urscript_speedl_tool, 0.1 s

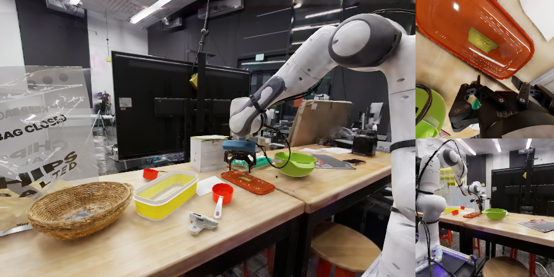R 164 311 874, 8 99 15, -94 3 34, 88. Camera 323, 1 18 98, 100 -3 0

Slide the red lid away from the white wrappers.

speedl(in_tool([0.003, 0.000, 0.016, 0.00, 0.00, 0.00]), a=5)
rq_move(0)
